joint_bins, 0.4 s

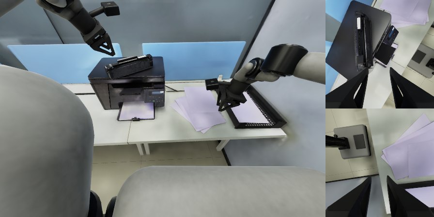R joints -49 79 -44 -140 13 52 -68, 412 -184 230, 2 21 -98, 99 -12 -1, 32. L joints -52 76 -15 -123 27 60 -67, 528 262 418, 42 -30 -86, -82 -52 -22, 45. Torso joints 609. Base. Camera 66 59 577, 69 0 -72, 0 -100 0

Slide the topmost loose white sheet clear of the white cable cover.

128 128 128 128 128 128 128 92 128 128 128 128 128 128 128 126 128 143 134 127
